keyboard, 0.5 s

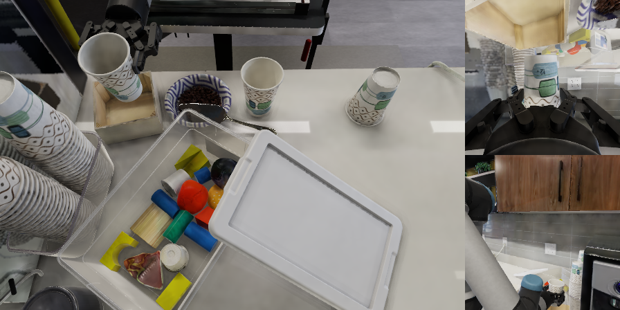R -220 405 386, -7 9 -99, 100 -3 -8, 79. Camera 579, -1 89 45, 100 1 0

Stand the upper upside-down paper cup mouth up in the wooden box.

> d1 x1
